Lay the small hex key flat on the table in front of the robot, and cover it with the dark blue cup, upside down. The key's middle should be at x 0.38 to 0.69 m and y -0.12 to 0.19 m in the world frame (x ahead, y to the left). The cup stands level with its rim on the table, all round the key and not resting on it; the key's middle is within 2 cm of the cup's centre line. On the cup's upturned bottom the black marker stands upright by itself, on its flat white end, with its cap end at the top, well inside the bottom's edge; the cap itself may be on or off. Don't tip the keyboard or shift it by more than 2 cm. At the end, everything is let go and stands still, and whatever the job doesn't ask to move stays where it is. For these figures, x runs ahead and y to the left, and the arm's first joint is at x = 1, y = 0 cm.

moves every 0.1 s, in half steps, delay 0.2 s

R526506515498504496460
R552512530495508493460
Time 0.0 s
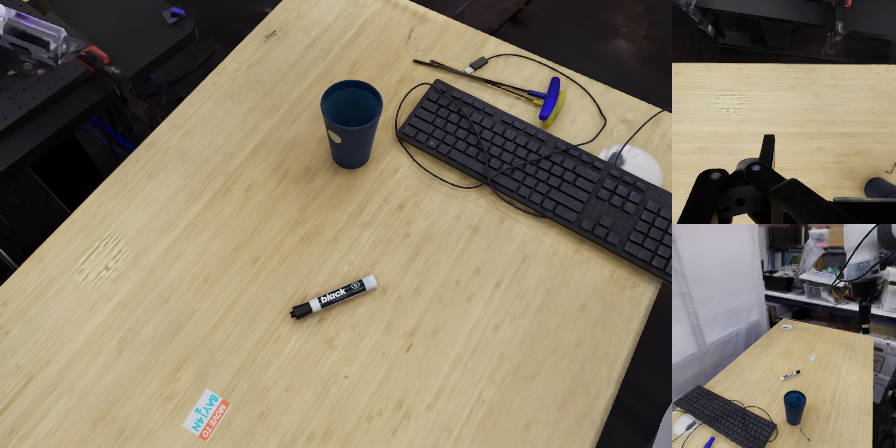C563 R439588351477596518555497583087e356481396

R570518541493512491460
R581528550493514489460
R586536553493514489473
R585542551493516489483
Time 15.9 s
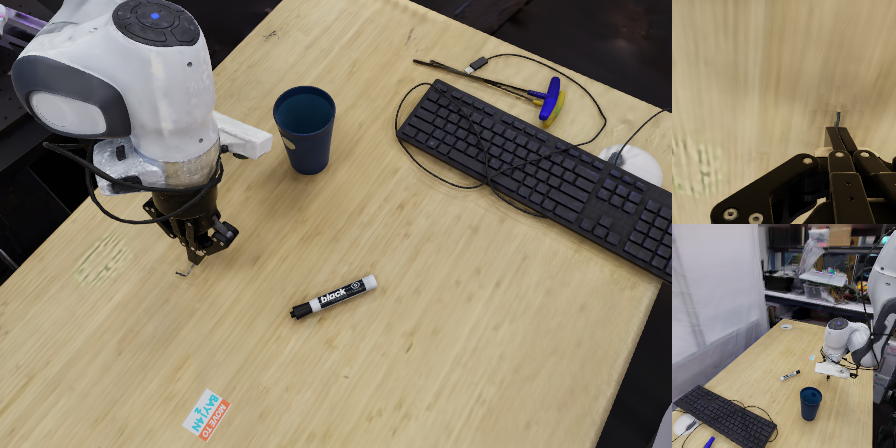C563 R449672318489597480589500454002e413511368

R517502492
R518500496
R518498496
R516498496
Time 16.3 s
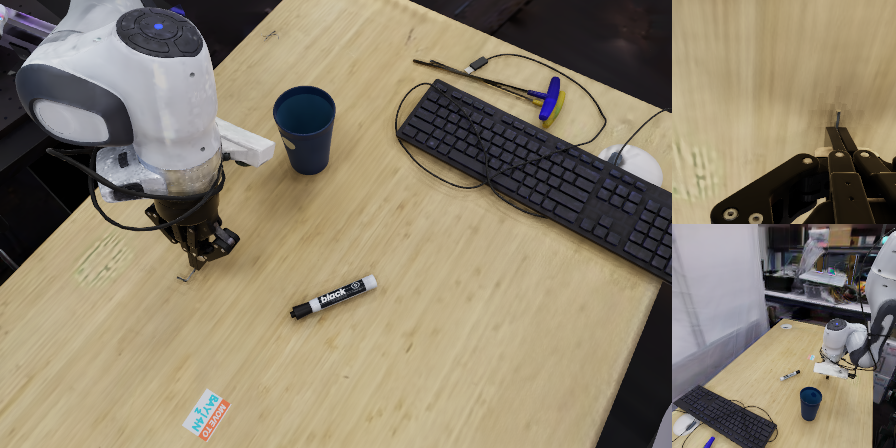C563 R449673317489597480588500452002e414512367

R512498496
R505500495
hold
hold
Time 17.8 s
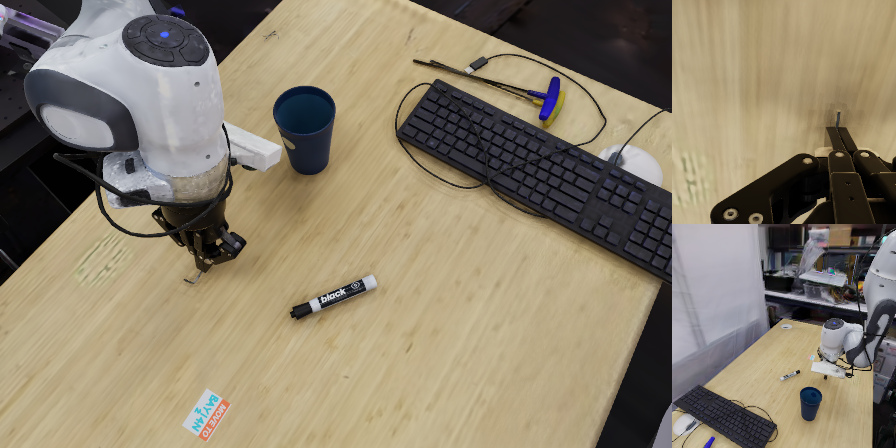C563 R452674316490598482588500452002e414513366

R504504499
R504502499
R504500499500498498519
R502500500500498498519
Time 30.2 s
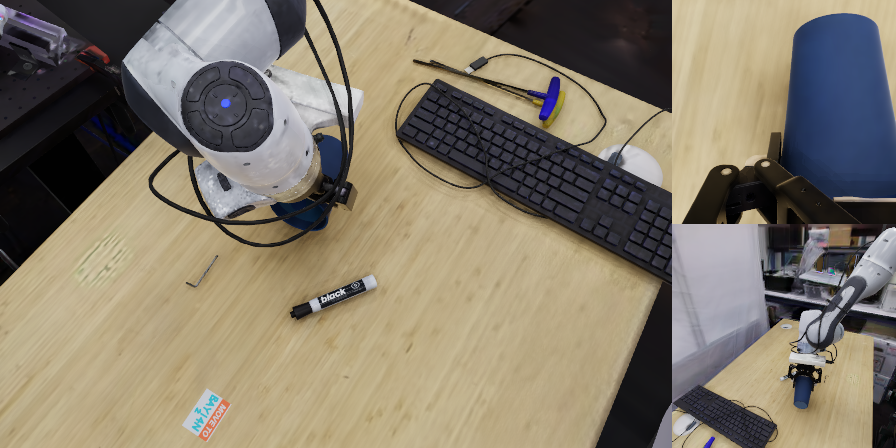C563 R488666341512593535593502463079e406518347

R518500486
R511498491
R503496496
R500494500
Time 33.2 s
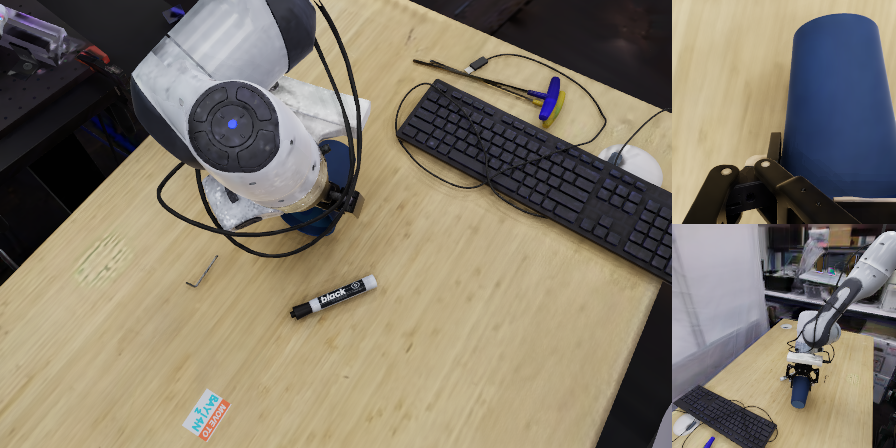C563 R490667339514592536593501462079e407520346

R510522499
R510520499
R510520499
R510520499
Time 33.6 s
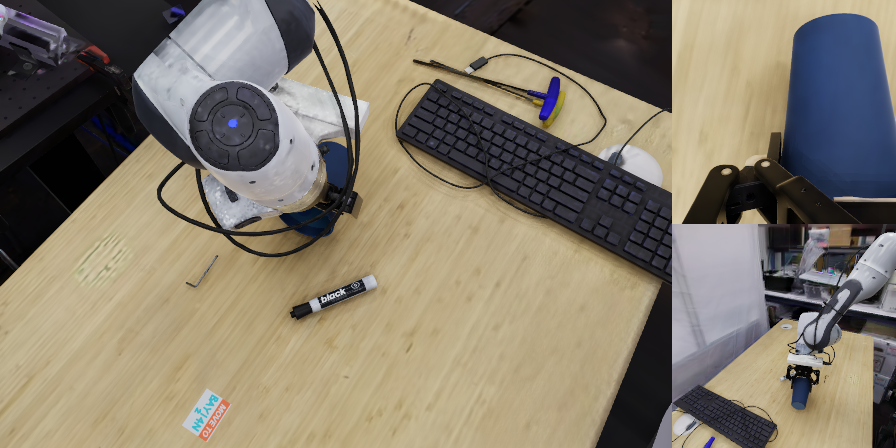C563 R490668339513593535593501462079e407521346

R510518501502502498514
R510514499502502500509
R512506498502502500509
R512500498502500500505
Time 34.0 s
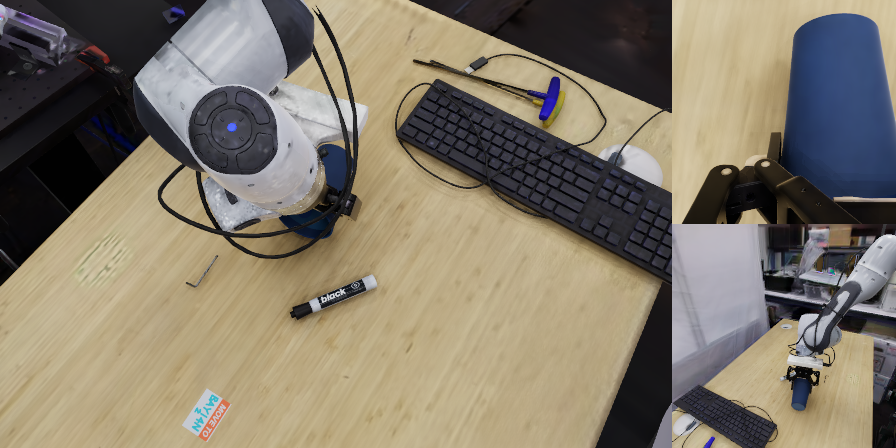C563 R490670340514593535592501461081e408522345

R510498499
R504496501
hold
R496498502
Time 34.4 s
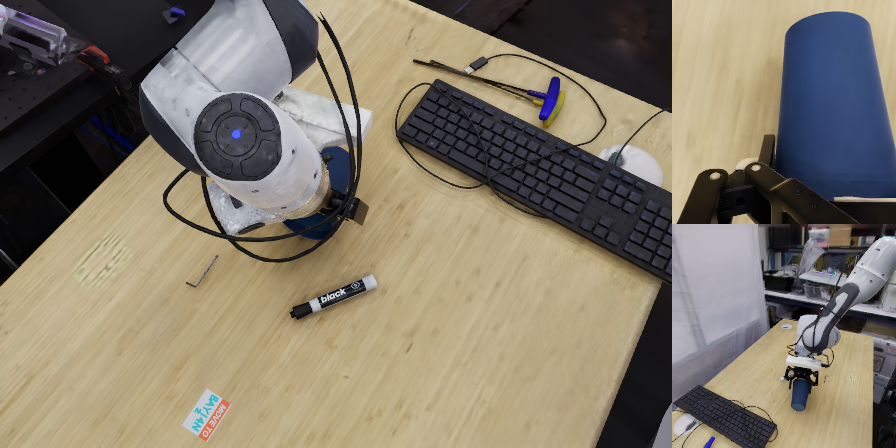C563 R492671339515592535592500461087e408523345

R494498503
R496498501
hold
R498492500490500503500
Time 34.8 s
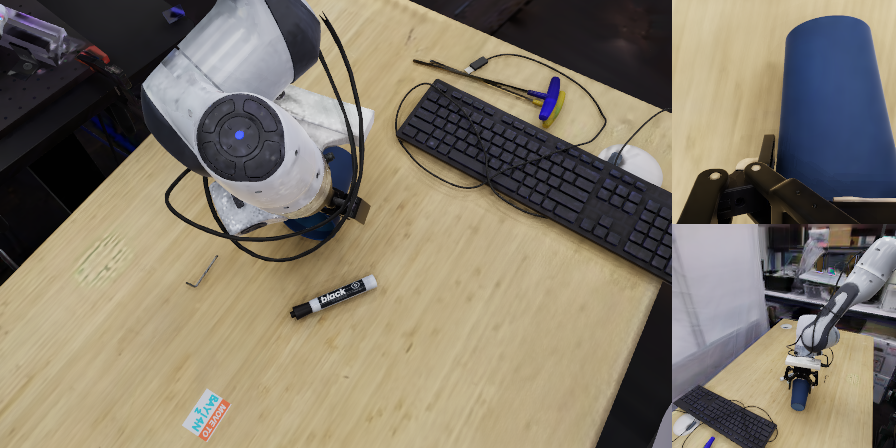C563 R492671339514592536592501461087e408523345

R498486500479500507500
R499484504465498513500
R499478506454498516500
R498476512448498519500
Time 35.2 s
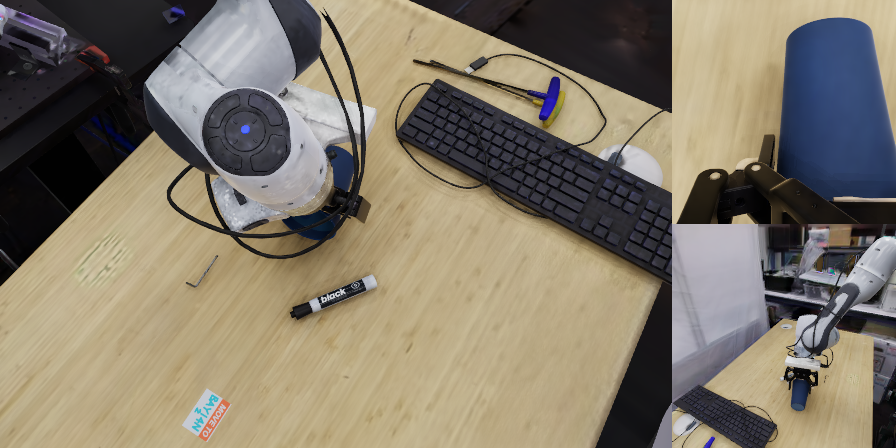C563 R492671340513593534592502461087e410523347

R496472515444498519500
R492476513444496517500
R489478509445496515500
R489484506447496515500
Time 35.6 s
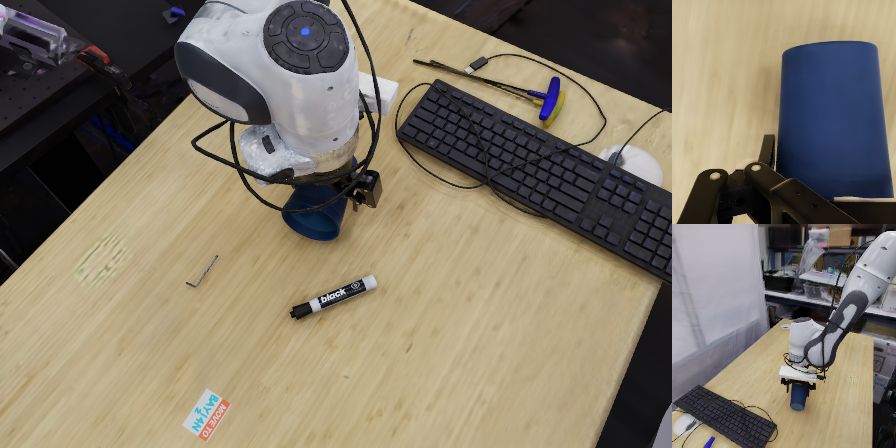C563 R494671342501599511592503461087e418520362

R486488502449498515500
R486494502450498517500
R488500502450498517500
R491504495463498513500
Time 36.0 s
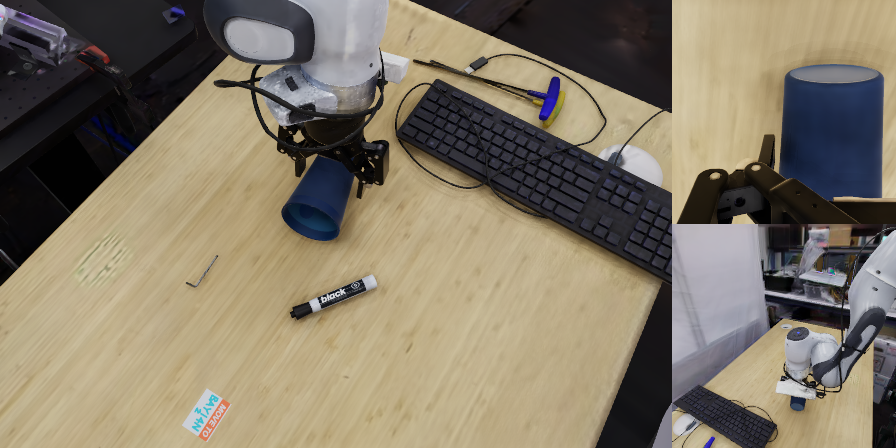C563 R494669344492599485592501462087e424519380

R499510492463496513500
R504512485461496513500
R505510479467498510500
R508512483463496511500e522554576
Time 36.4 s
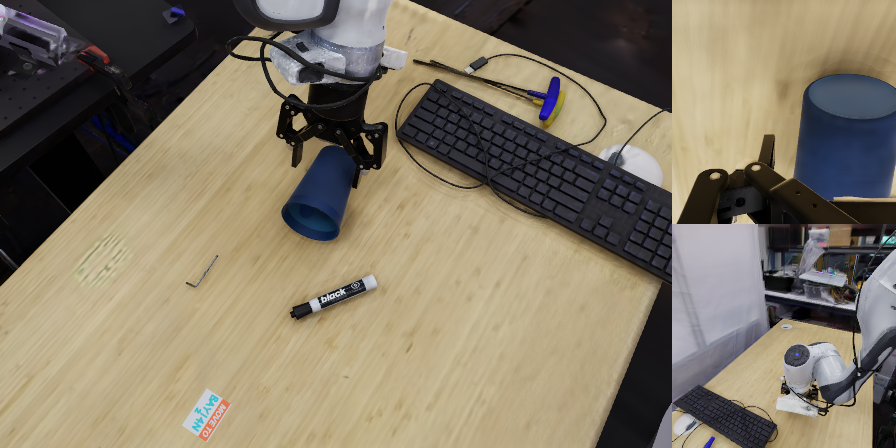C563 R492670347485593466593501462087e427522394

R506514485459496513500
R506508483465496511500
R508506487475496507500
R510502485486496504500
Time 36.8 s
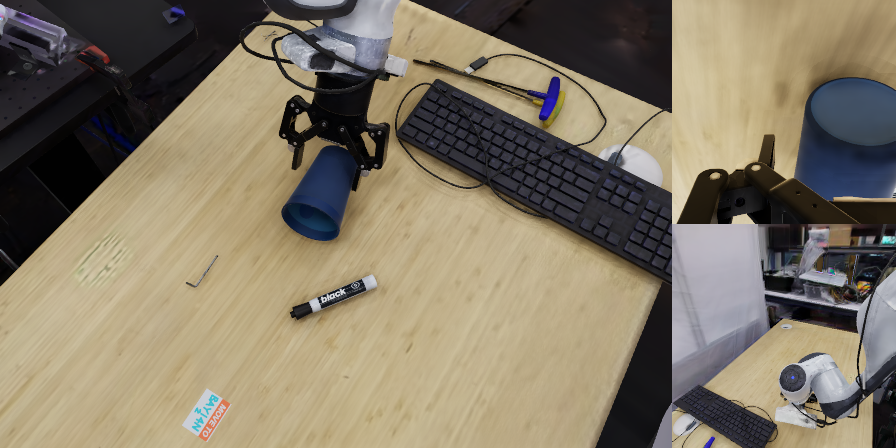C563 R492671346479585452592501462087e429528403

R505496479492498501500
R503492475
R501490480
R500494486
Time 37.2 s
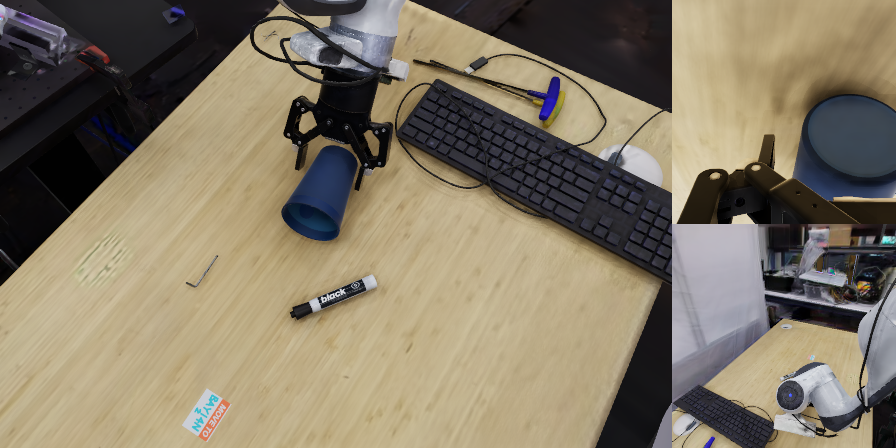C563 R493673347478581446593501463087e431532408

R499498496
hold
hold
hold
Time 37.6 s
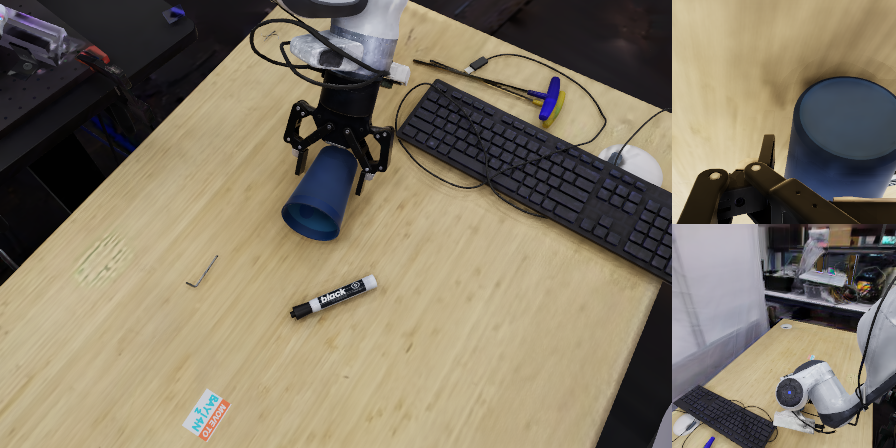C563 R493672344478580445593500463087e431532408

hold
hold
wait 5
R498500500500500500460
R498500500500500500460
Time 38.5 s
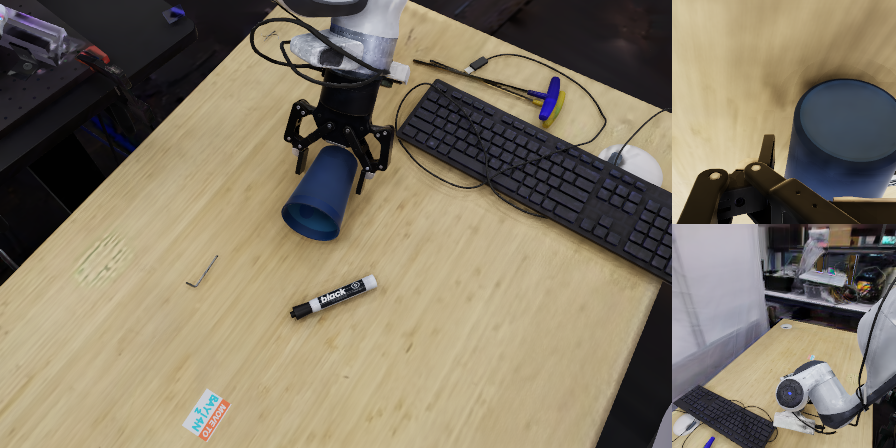C563 R493672344478580444593500463087e431532408

R500500500500500500460
R500500500500500500460
R498500500500500500460
R498500500500500500460
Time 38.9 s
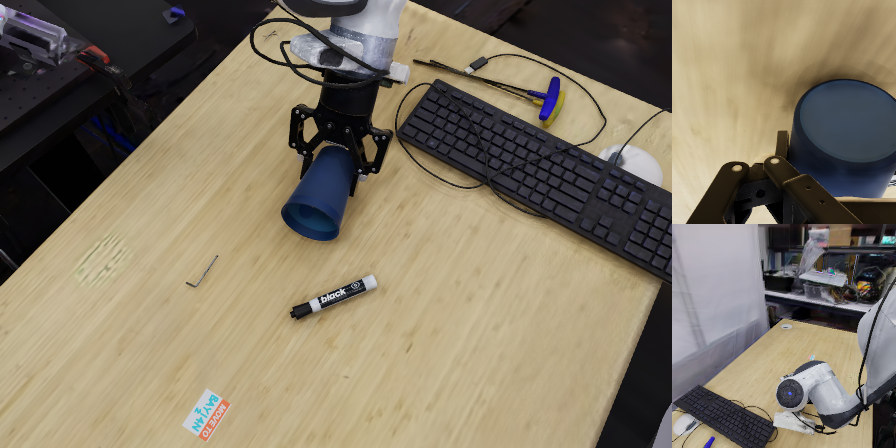C563 R493672344478580444593500463070e431532408

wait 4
R496482499508502497490
R491464495517506494490
R480450488531510488490
R468438484544514484490
R458432483556516481490
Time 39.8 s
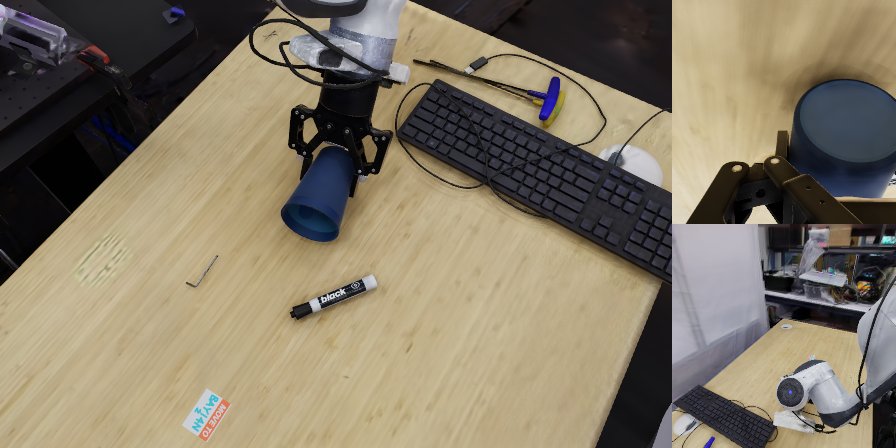C563 R493671344479581445593499462070e430531406

R450428486560518478490
R450430488559518474490
R451432492559516472490
R451436492557516470490
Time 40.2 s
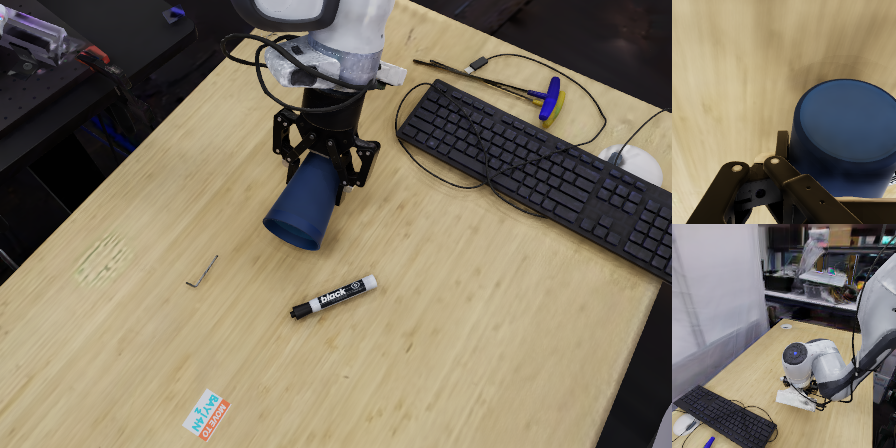C563 R488666338482592465589500454070e425520394

R453438492554514469490
R456438486550514467490
R457436481548514468490
R457436479546514466490
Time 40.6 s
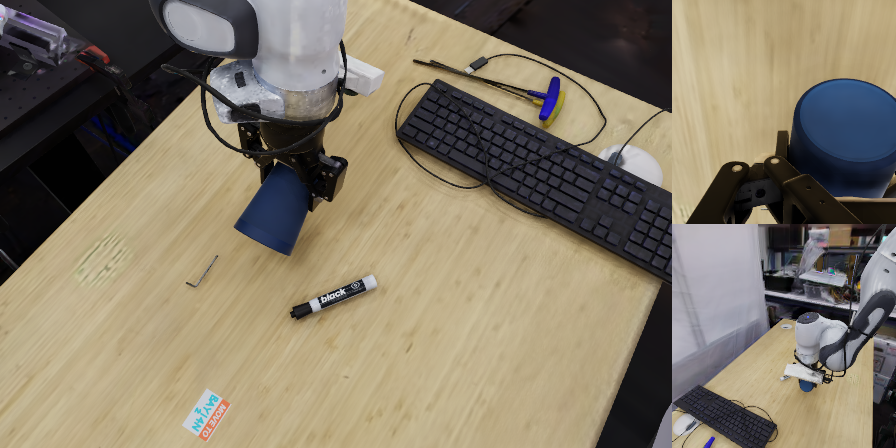C563 R480660336491599492584503446070e415509378

R459436477544514464490
R458438473541514462490
R458440473541514462490
R456442473541514462490
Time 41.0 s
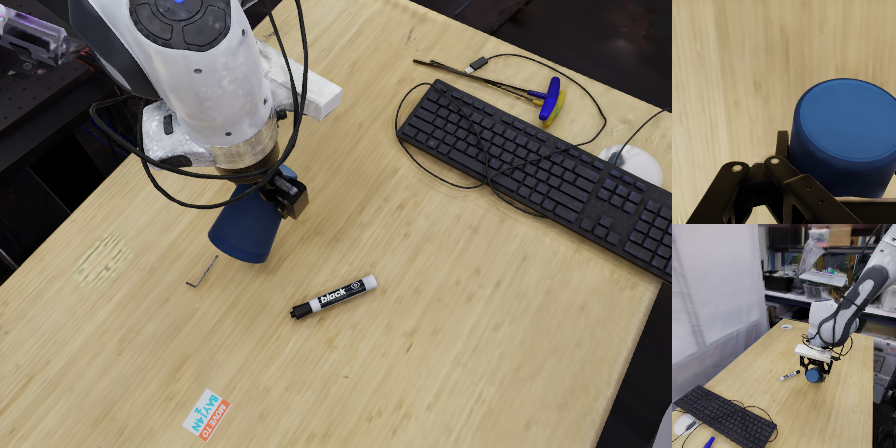C563 R473656332506599516580505440070e405504365

R458442471541514462490
R460444469539514461490
R461448467539514459490
R463454466537516457490
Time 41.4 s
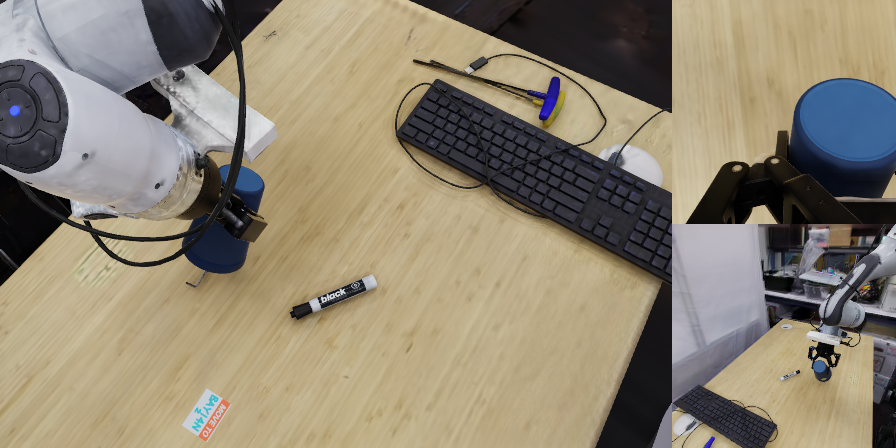C563 R465652327523591535575506434070e394501356

R467462464537516455490
R484470472524512465490
R495488474522510465490
R505500477520510465490
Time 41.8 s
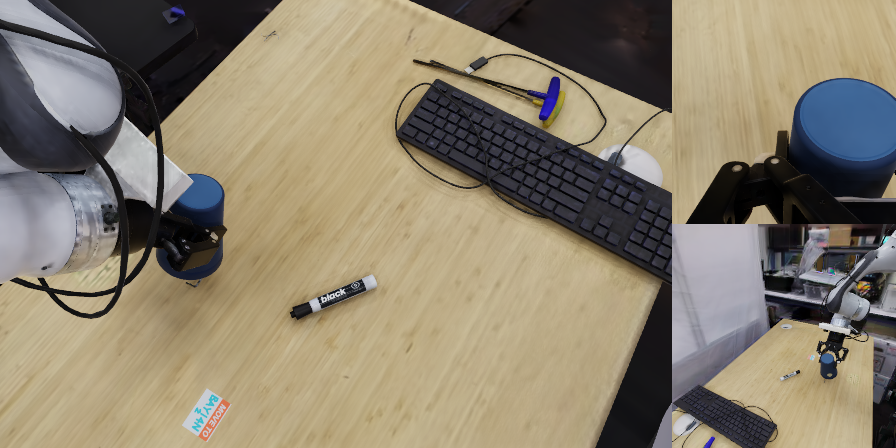C563 R456648323540578549570508429070e386502349

R511504476520510465490
R518500471512508470490
R524502467511508472490
R530498470509508473490
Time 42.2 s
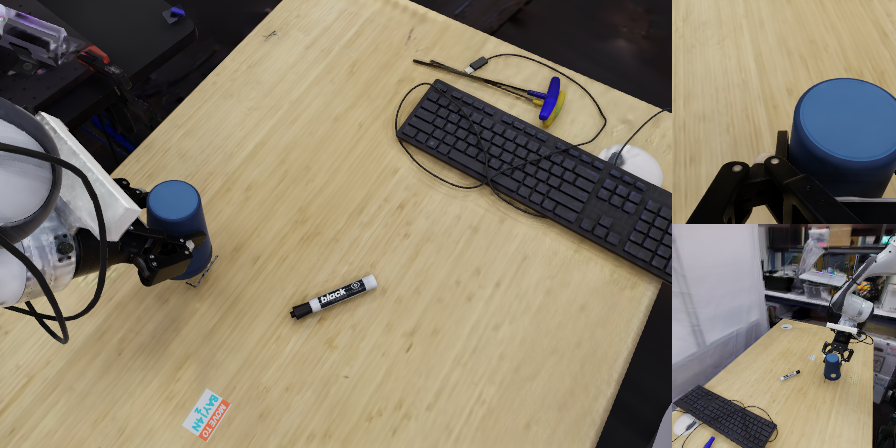C563 R451650323550567554568508427070e383505343

R533496472509508473490
R531498472509508473490
R528498470509508473490
R528498468509510473490
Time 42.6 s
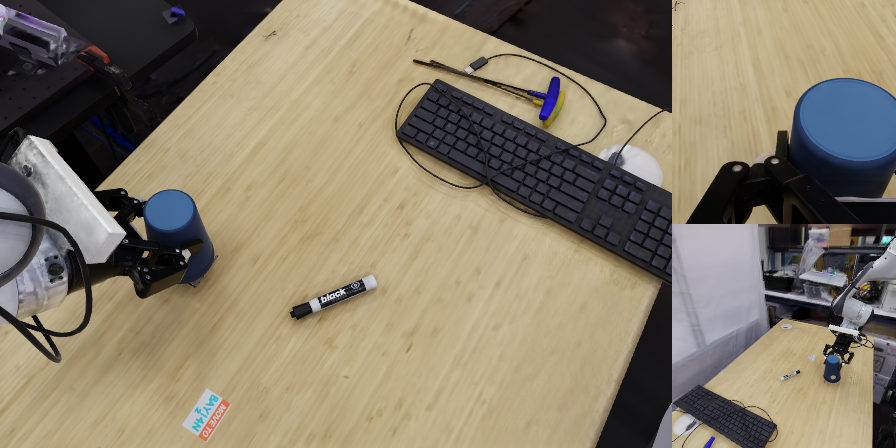C563 R450653323555561557567509426070e381509338

R528494468507510475490
R530490468503508477490
R530484470499506480490
R533478472498506482490
